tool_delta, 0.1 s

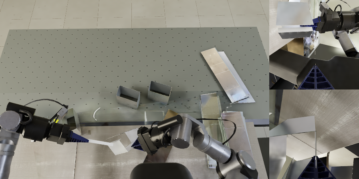R -9 1023 234, -61 79 1, 47 37 -80, 2. L -195 886 226, 91 40 -9, 40 -91 5, 0. Camera 1174, 0 89 46, 100 0 0

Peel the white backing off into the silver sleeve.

R491499518489515502498 L498493493510499514500
